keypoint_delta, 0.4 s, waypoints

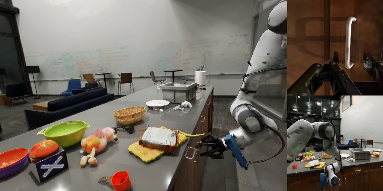R 271 464 683, -83 48 29, -42 -87 24, 43. Camera 377, -1 21 98, 100 6 0

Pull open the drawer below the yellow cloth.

R472516507499502500496493502
